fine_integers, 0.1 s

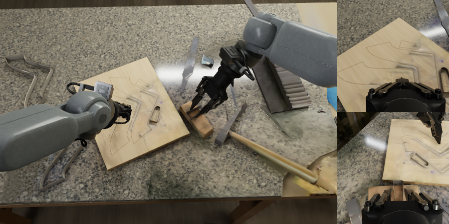R 529 -138 50, -20 54 -82, 94 35 0, 32. L 600 68 26, 51 -26 -82, -45 -89 0, 0. Camera 119 26 856, 46 -9 -88, -19 -98 0
52874,-13805,4960,-14781,-21369,-4724,3190,60035,6815,2639,27908,-6697,8805,0

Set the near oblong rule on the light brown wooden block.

52826,-13924,5929,-14849,-21354,-4696,3797,60032,6820,2628,27910,-6697,8803,0
